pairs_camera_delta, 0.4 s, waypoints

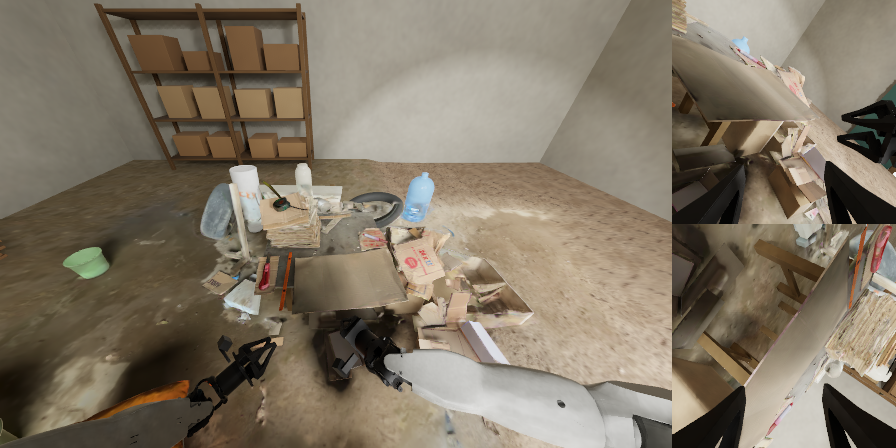R 40 320 663, -40 4 91, -60 -77 -23, 51. L -197 355 633, 70 -46 55, 56 -12 -82, 52. Base. Camera 727, 0 -81 -58

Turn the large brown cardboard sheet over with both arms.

R: position x=+7 y=-4 z=+24 rotation rx=+6.3 ry=+0.8 rz=+10.1 grip=+1 | L: position x=+23 y=+5 z=+26 rotation rx=-5.7 ry=-1.4 rz=-16.8 grip=+1
